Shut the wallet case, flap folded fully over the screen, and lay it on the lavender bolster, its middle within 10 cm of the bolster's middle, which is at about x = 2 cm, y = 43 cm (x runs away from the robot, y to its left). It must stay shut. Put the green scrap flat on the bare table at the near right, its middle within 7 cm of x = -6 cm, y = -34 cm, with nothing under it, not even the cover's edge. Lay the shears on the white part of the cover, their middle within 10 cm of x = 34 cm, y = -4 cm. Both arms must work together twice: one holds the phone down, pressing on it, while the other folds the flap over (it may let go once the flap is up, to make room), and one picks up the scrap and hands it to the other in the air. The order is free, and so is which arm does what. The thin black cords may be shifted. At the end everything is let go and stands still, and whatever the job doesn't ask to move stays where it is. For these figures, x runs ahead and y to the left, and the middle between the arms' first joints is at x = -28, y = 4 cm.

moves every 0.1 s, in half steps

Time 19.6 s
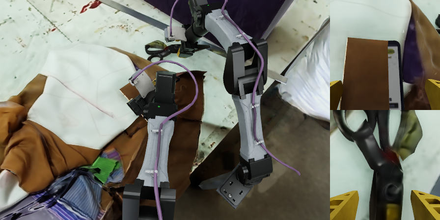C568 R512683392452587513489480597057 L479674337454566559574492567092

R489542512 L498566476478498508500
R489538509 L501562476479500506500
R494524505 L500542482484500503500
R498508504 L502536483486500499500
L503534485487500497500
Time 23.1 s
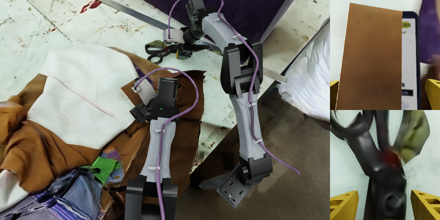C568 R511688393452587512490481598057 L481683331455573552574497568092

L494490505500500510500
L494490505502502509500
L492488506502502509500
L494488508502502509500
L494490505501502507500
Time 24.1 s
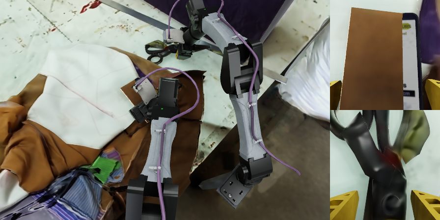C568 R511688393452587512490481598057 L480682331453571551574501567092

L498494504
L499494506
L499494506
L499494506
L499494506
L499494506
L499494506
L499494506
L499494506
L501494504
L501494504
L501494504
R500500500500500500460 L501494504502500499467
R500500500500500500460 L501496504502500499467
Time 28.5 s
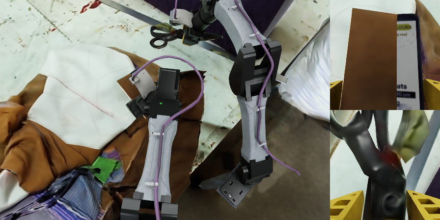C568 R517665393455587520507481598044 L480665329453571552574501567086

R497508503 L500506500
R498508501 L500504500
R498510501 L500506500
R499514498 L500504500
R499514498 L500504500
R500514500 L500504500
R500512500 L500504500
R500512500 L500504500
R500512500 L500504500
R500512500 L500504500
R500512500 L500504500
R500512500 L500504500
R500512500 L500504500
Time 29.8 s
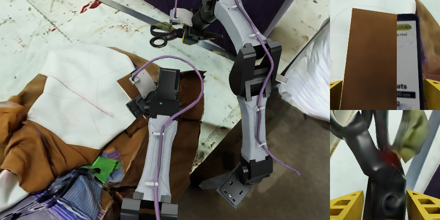C568 R517665393455587520507481598044 L480665329453571552574501567086

R500512500 L500504500
R500508500 L500504500
L500504500
L500504500
L500504500
L500504500
R487486484501502502490 L485490479
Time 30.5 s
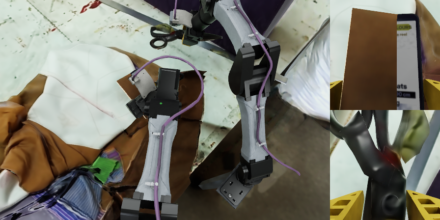C568 R517666393455587519507482598044 L480666329453571552574501567086

R473472470 L472476456501498502490
R465462457503506503490 L458456436
R464448462505506503490 L465434457508498501490
R459418466512506506490 L465410467516500500490
R457402473519508508490 L467412465516500500490
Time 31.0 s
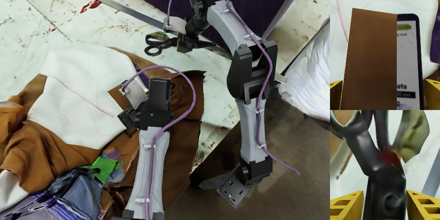C568 R511668385455588514508488599044 L473663318451572549572503569086

R461406465516512507490 L463426445508502501490
R472424471514510504490 L472446459
R466434474512510506490 L470448457
R463442473512512506490 L472448453506504501490
R459442466511512504490 L468444438503504500490
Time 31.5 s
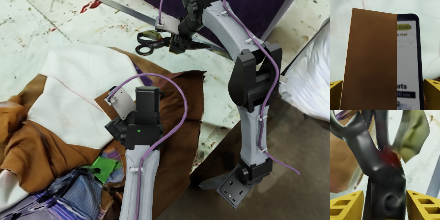C568 R504661379455588516511488599044 L466656307448571548570503571086

R467442472512510506490 L475448456
R461438478516510507490 L473444457506504498490
R458440477515512509490 L473452447502504499490
R453444474515514509490 L469458433
R462448482516512507490 L478464451
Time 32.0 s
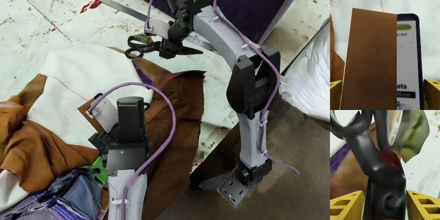C568 R495658371454587516514489598044 L458647297446569549568501573086

R456452481516512507490 L476466448499506498490
R453454487518514509490 L476472442497506497490
R445456486518516509490 L469476424495506497490
R435458481517516512490 L463472419496504498490
R430458480517516512490 L463470419497506500490
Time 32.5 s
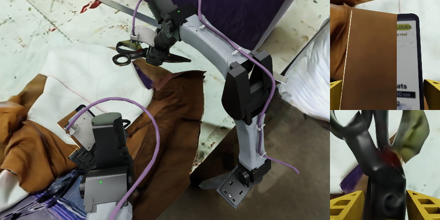C568 R484659365454587517518491598044 L450641285444568548565501576086

R431458484519516513490 L466476420496508498490
R432458489519518513490 L465486423495508497490
R432462493519518513490 L467492424495508497490
R432468493519520513490 L469496424495510497490
R454470504517516512490 L488500450495512497490
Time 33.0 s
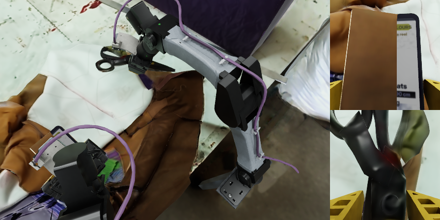C568 R471659357453586519523491597044 L439637269441567545562501578086

R451476506517516512490 L486500452495512497490
R448482506516518510490 L482502450497512497490
R436486503516520510490 L473506435496510495490
R444488507516516510490 L479500452500510497490
R435490506517514512490 L483494460502514499490
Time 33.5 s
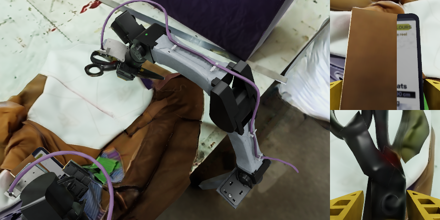C568 R464659352453585521527491596044 L431637257440568542560503580086

R432488511517516512490 L483498457500516497490
R423484513519520513490 L473498445502514496490
R433478519520518515490 L480494462503512497490
R432476514518516516490 L485494466504516499490
R430476513518518516490 L484498464503518497490
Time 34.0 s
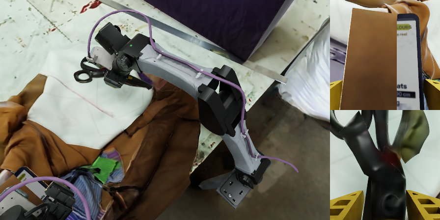C568 R454662347453585522530492595044 L424637245439568540558504582086

R420478513518520516490 L475500451503516497490
R436478516520518515490 L482492468506514501490
R435480512519516513490 L487492472506518501490
R438480512517518515490 L483494470507520499490
R429480514518518516490 L472494456507518499490
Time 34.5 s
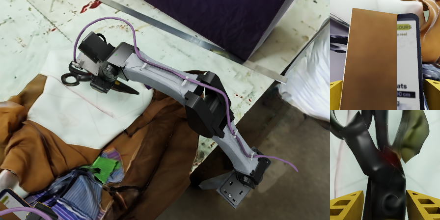C568 R442664343451584525535493593044 L415638230438569538555504583086

R446480516517518512490 L482492471506518501490
R457486517517516512490 L485490479507522502490
R468488521516514510490 L484490477508522501490
R472492523516514510490 L471492462508520501490
R474490529518514509490 L480492478508518501490
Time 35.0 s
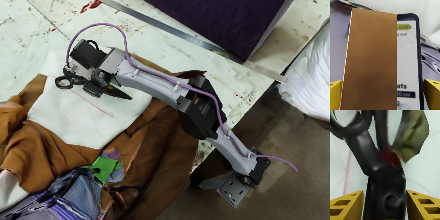C568 R437667341451584525537494592044 L408638216436569535552505585086

R476496527519512510490 L477494485508522501490
R476496527520512512490 L473494486508524501490
R477492529519510513490 L469492481510522502490
R480506529519510513490 L473496489509520505490
R484514528519510510490 L481496508511522507490
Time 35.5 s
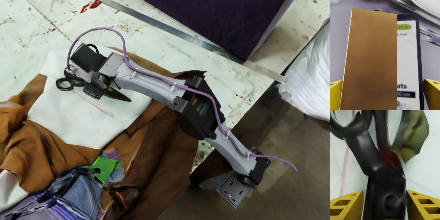C568 R436670341451583526538493592044 L403642206438571533551504586086

R486520527519510510490 L486502524512524508490
R487514526518510509490 L490510529513522507490
R495516522515510506490 L494516531512520506490
R498514517513508503490 L497512531512518506490
R501512514511508501490 L494506531512518506490
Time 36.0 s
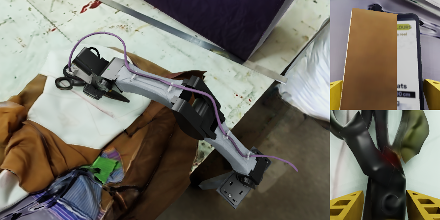C568 R434673343448580530539492592044 L403646206439571535554504584086

R503510513510508500490 L491504530512516506490
R504510512510508500490 L494504531512516506490
R504510512510508500490 L494510531512516506490
R504510512508508501490 L497512531511516504490
R508508509507508499490 L497506531512516506490
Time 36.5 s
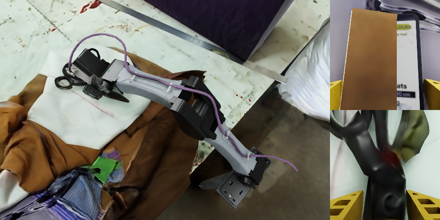C568 R433673344447579532540490591044 L403649206438570535554505584086

R508506506506506498490 L494498531512516506490
R509502505503506497490 L497496531511516504490
R511502504 L498496530511516504490
R511502504 L498496530511516501490
R510502502 L498496530511516501490
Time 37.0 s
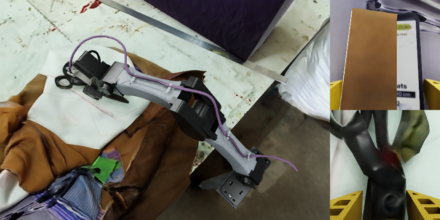C568 R433674344447578535542488590044 L402649207437569536554505584086

R510502502 L500496528511516501490
R508502501 L502496524508514501490
R507502499 L505496519508512501490
R505500496 L504496512506508501490
R503502497 L503498507
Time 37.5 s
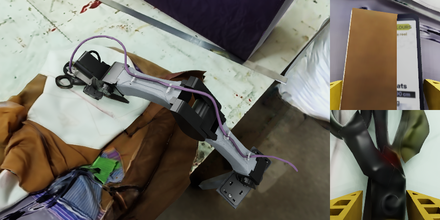C568 R434674344448578535543488590044 L402648210439567543559502580086

R503502497
R503500497
R503500497 L499500496
R503502497
R503500497
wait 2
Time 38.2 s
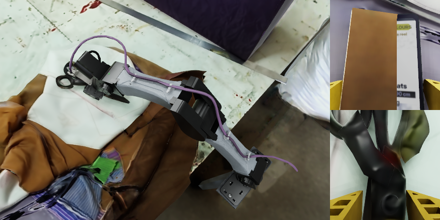C568 R434674344449578535543488589044 L402648210440567544560501580086

hold
hold
R499500498
R497502500 L500500500
hold
R496500501
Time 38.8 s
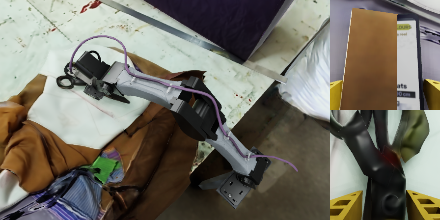C568 R434674344449578535543487589044 L402648210440567544560501580086

R496500501501500502519 L499500498500500500514
R496500501501500502519 L499498498500500500507
R496500501501500502516 L499498498500500500506
R494502499 L504504502
R493502501 L507506499
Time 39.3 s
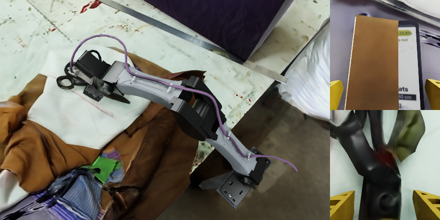C568 R435674345450579537544486589061 L401647210438565544560502580091

R493502501 L507506499
R496476498 L510482497
R499452496 L513458494
R502428493 L518432493
R505410491498498504500 L521420491
R519396476487496503500 L536410499
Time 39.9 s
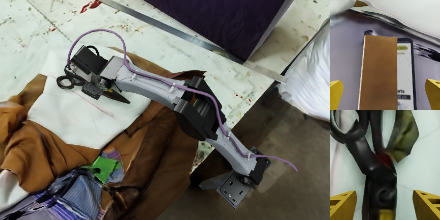C568 R436668344451580535543487589061 L401636210437564544560504580091

R534384462477494503500 L546406509499502493500
R544396441464492501500 L556426521499510498500
R550418426455490498500 L560450529497518503500
R555456419447490495500 L561488530495526509495
R556488413442490493500 L555502533494532518495
